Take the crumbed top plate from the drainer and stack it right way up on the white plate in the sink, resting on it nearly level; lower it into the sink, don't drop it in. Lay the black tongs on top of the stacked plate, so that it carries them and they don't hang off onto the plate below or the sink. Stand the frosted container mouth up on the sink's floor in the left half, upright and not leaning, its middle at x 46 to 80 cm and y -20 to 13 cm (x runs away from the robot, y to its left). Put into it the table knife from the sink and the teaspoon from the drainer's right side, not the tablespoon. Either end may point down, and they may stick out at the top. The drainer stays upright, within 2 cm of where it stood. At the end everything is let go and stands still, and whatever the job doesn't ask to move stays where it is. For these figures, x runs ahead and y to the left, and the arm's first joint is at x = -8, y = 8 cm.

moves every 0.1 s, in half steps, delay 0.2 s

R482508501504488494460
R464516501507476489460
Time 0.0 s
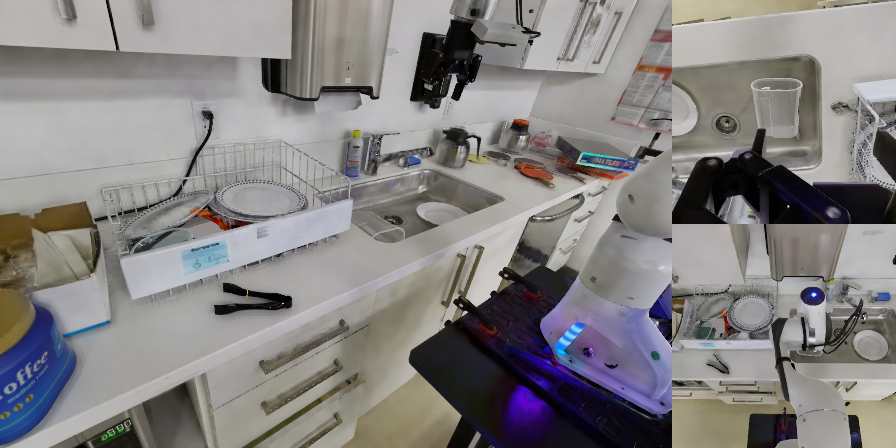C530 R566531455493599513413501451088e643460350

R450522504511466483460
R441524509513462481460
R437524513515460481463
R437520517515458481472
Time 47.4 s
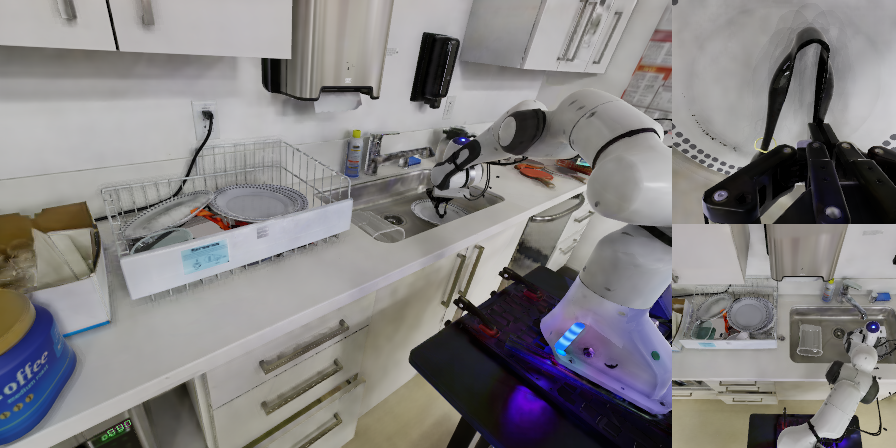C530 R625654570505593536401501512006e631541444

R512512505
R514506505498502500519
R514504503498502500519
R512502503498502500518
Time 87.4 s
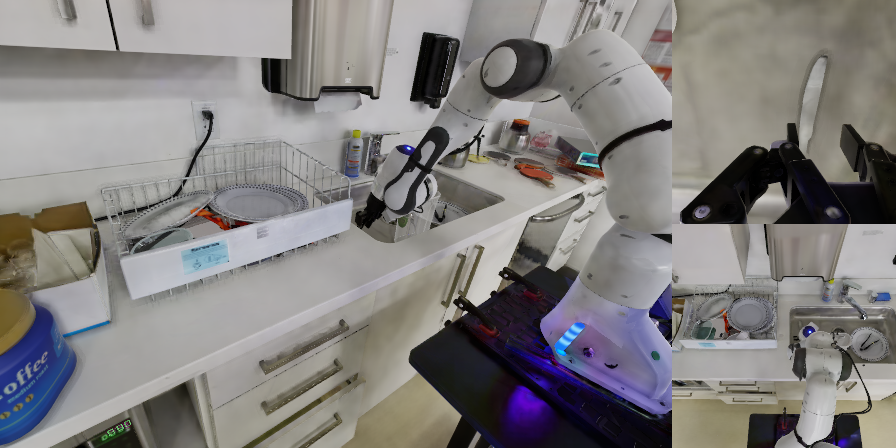C530 R538649503477594526424500435041e599508429

R495528510
R495526510
R495524508
R495524508
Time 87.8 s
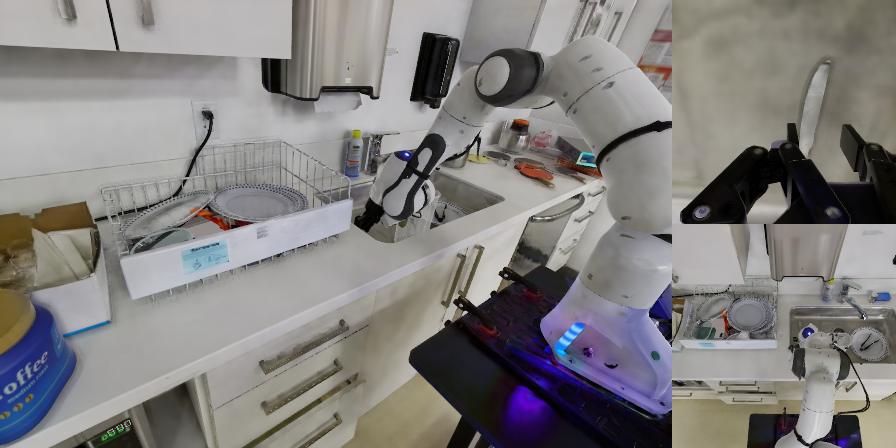C530 R537654503477594527424500435041e597512430

R495522508
R497516510
R497510510
R497504510
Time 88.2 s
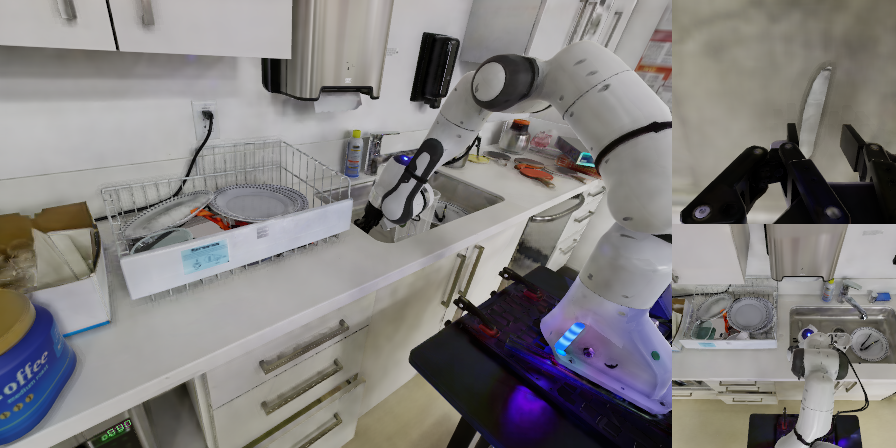C530 R537657503477594527424500435041e597514430

R497502510
R499502508
R499502508
R498504506
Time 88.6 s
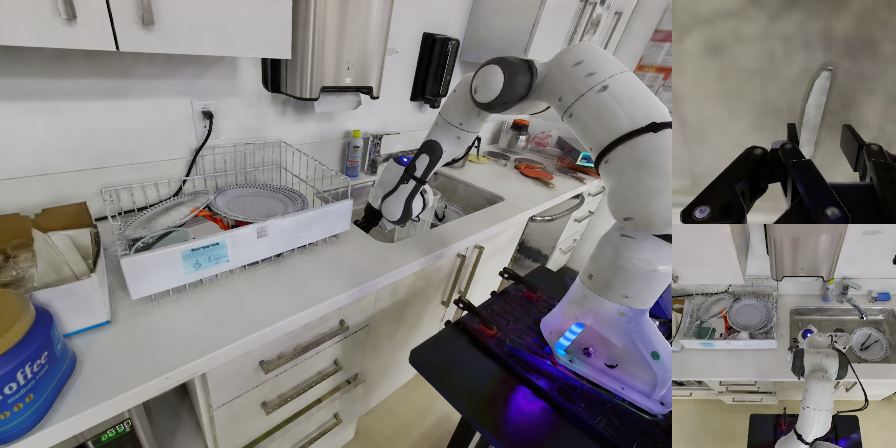C530 R537657503477594527424500435041e596515430

R498504504
hold
hold
hold
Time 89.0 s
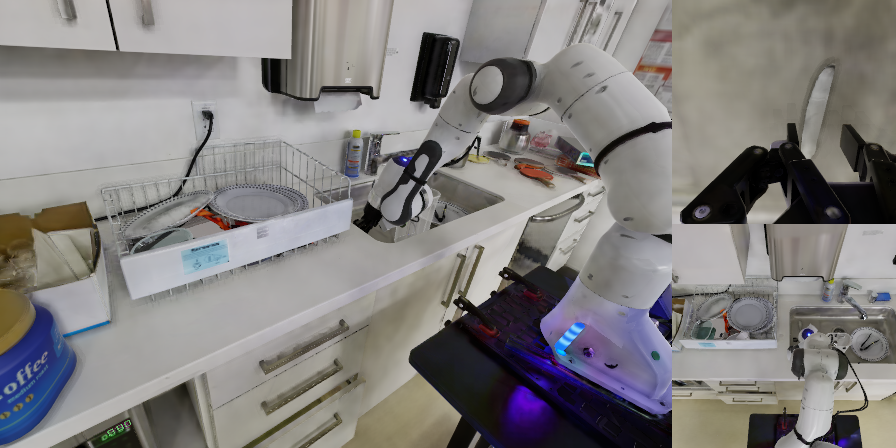C530 R536658504477593527424500435041e596516431

hold
hold
R504518496500502498500
R506536494500504498500
R506544496
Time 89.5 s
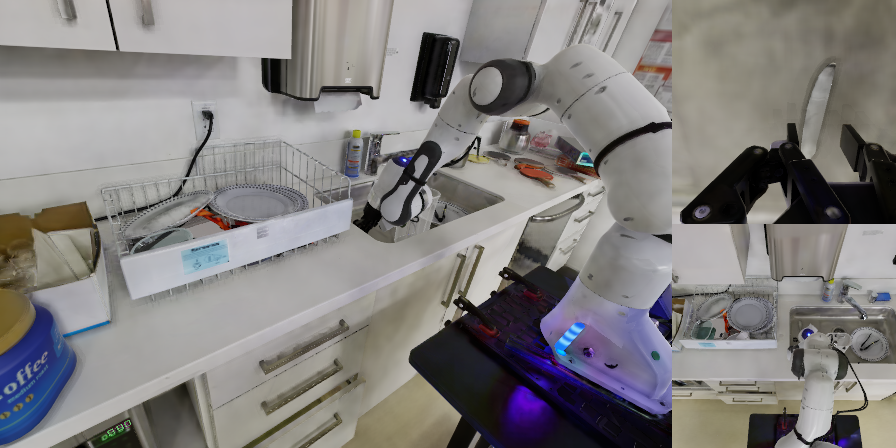C530 R536658504477593527424500435041e596516431

R500546498
R496536502
R496528506
R496520506
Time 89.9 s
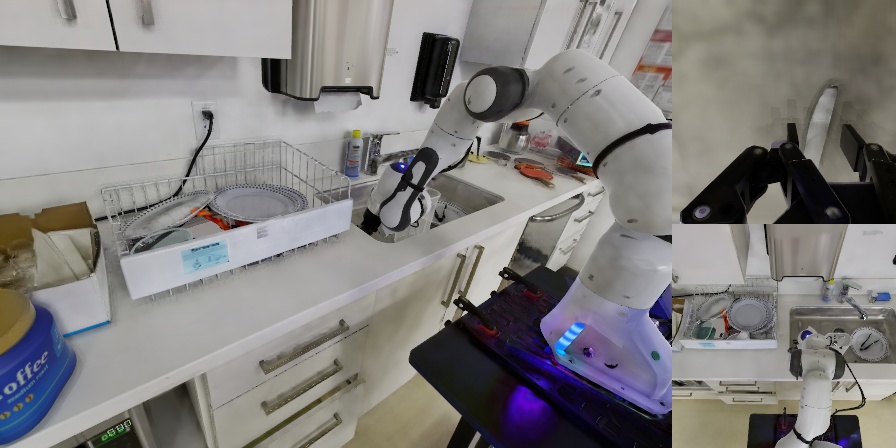C530 R537664503479594527423501436041e594519431

R496514506
R496508506
R496506502
R498506502
